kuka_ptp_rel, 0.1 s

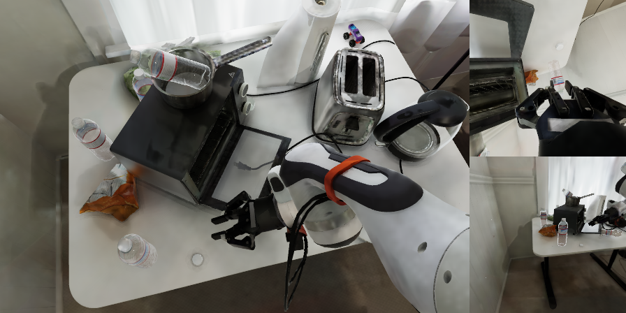R joints 15 10 -4 -139 86 123 -128, 463 274 146, 7 87 -48, -95 21 25, 35. Camera 322 268 856, 40 -10 -91, -26 -97 0

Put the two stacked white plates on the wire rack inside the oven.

PTP_REL {A1 -0.90, A2 -0.34, A3 -0.91, A4 -0.79, A5 -0.65, A6 -0.85, A7 1.20}
